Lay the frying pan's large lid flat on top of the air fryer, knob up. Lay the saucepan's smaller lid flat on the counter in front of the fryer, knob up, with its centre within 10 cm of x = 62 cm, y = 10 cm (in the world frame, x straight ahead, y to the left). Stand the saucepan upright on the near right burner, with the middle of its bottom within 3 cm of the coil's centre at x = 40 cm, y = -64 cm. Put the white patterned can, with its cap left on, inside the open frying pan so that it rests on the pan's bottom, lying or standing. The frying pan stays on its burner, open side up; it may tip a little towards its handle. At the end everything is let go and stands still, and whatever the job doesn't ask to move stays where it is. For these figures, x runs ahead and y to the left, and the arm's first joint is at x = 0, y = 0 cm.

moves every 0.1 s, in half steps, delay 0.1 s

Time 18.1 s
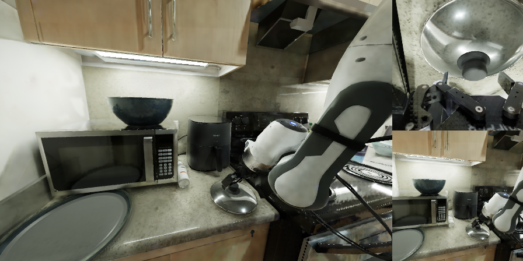C512 R538588370474585546415503447088e591456278

R500474500
R505436503
R514402503498502499500
R537374512497506498500
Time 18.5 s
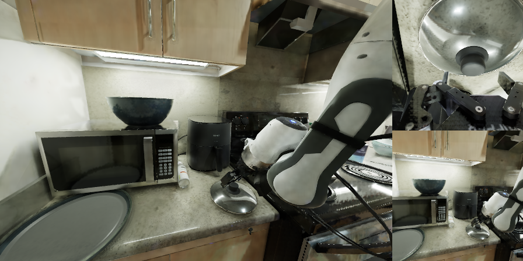C512 R537585371473584547415502447088e592454276

R557360517494508499500
R585364525492512498500
R602376531491516499500
R613392537489518498500
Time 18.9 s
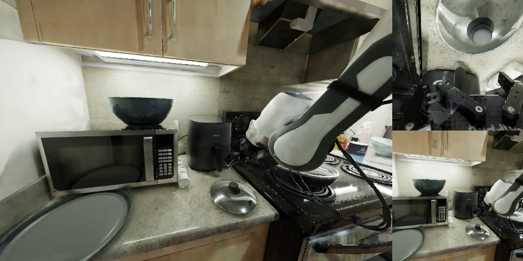C512 R543566377474584548412500453088e603447270

R613404540489516498500
R600424539491514499500
R588438539491512499500
R578450538491510499500
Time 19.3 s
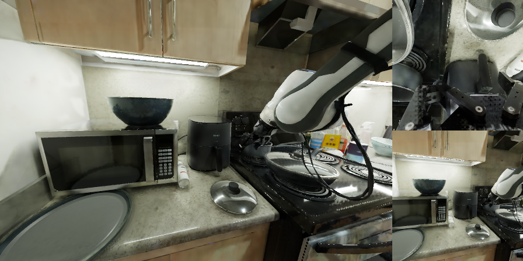C512 R560552385478585548407497463088e611442264

R551468524491504499500
R550472529493504500500
R556474535493504500500
R568474546493506500500
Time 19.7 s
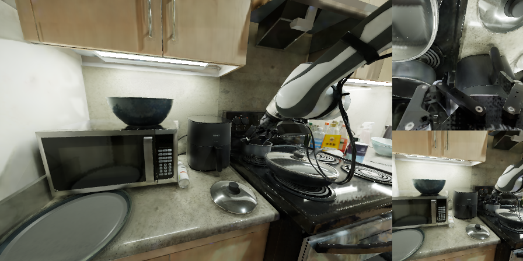C512 R569547390480586547406495468088e613442263

R555480536494504499500
R557486544494504499500
R559494550493504500500
R567496559493504500500
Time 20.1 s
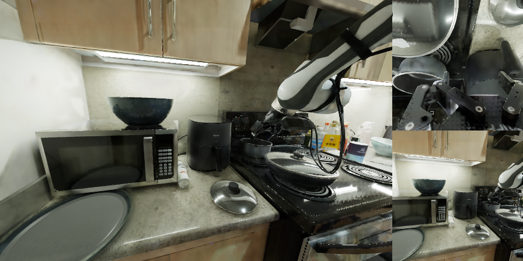C512 R577544396481586547404494472088e615442264

R555498548493502500500
R557500553493502500500
R558502556493504500500
R566502566492504502500
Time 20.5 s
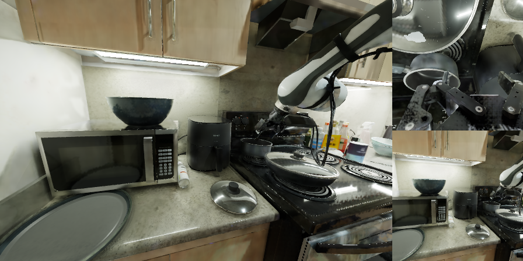C512 R586543403482587546403493475088e616444269

R553502551493502500500
R556502555493502500500
R559502557493502500500
R566500566492504502500
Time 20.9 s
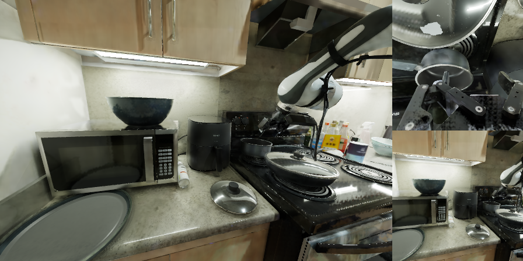C512 R594543411482588545403491478088e617446274

R553502551493502500500
R558502556493502500500
R558502559494502503500
R568502567494504503500
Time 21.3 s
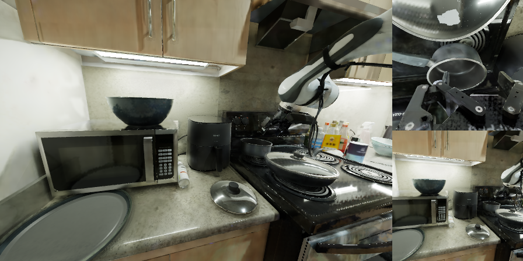C512 R602543419483588544402490481088e619450280

R557502553495502501500
R560502555493502500500
R561502558492502502500
R567500564494504503500
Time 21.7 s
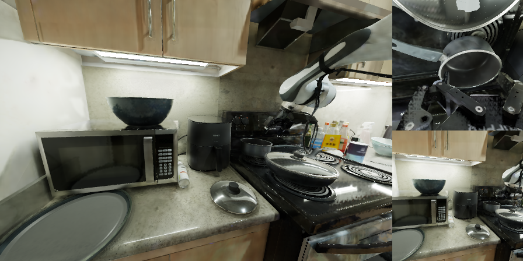C512 R611543426483589543402489485088e621454286

R557502553495502501500
R554504550495502501500
R547504543495502501500
R544502539495500501500
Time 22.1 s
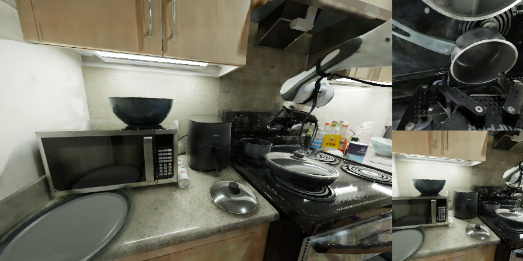C512 R618543434483589542402488487088e623459291

R542500536495500501500
R539500529
R534500524495500501500
R525500517
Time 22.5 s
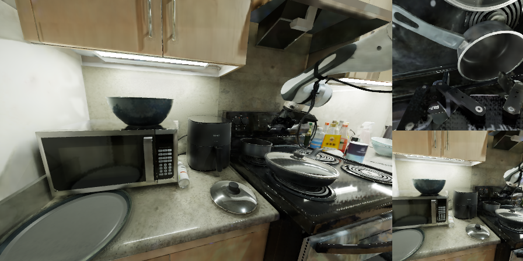C512 R622543438483590541402487489088e624463295

R524500514
R525500512
R528500511
R530502512495502501500
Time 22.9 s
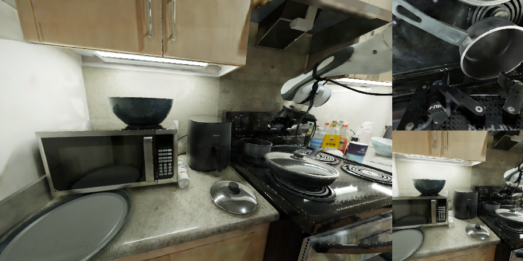C512 R624543441483590541402486489088e625465297

R527502509
R523502504
R520502502
R517500498
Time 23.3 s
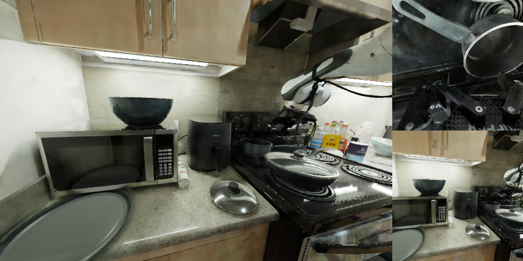C512 R626544442483590541402486489088e625467299

R515500497
R516500496
R515500497
R510500499
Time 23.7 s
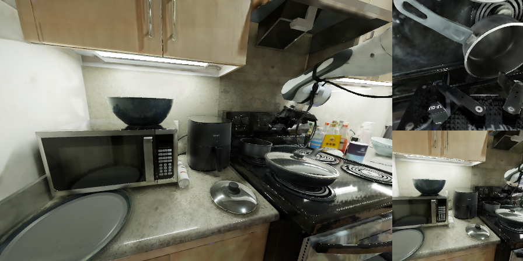C512 R627543442483590540402486490088e626467299

R504500500
hold
hold
hold
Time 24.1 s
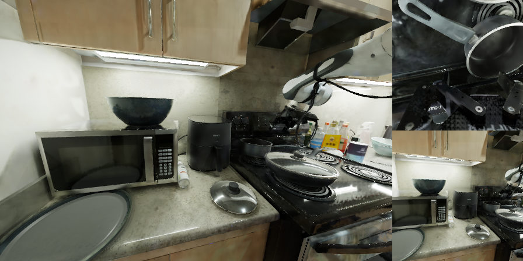C512 R628543442483590539402485490088e626468299

hold
R498508503501500498495
R495518509501500498495
R489542524500500500480
R484562539498500499484
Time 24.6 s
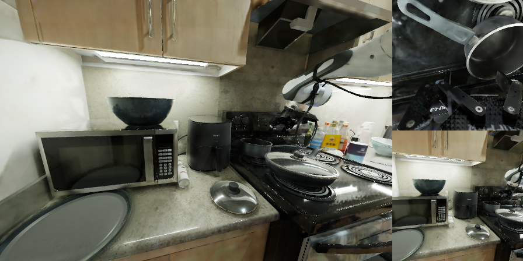C512 R628545442482591539402485490082e626469300

R480578551500500500468
R478586559500500500477
R483572555501502498482
R487566548501502498483
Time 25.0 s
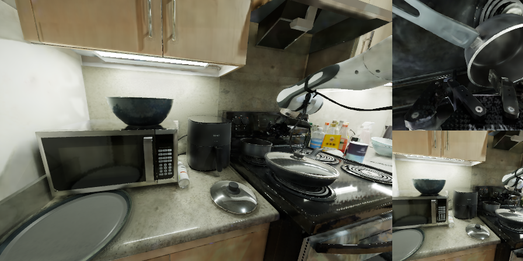C512 R625556447482591537402485489057e626477306

R491562541501502498492
R495552532501502498495
R499542525
R502526517
